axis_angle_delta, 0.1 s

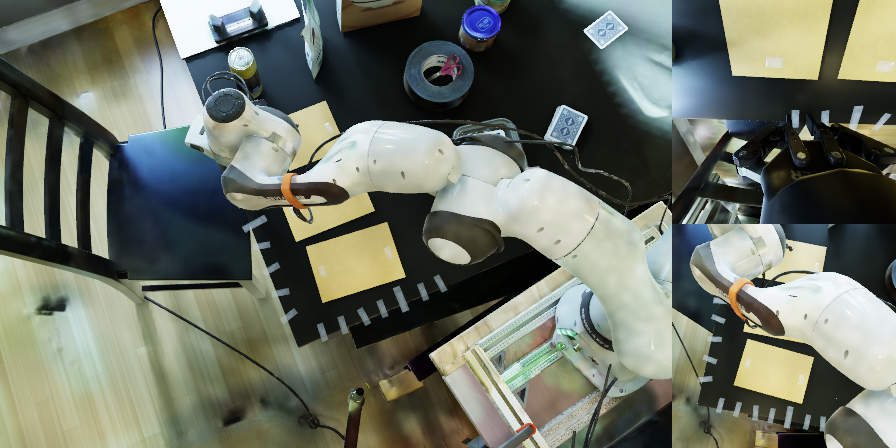R 664 443 19, 1 12 -99, -99 10 0, 30. Camera 152 485 1383, 22 -12 -97, -54 -84 -1

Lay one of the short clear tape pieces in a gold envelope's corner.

position: 0.3 0.6 0.4; rotation: 0.94 -0.02 0.34 2.0; gripper: 3.1
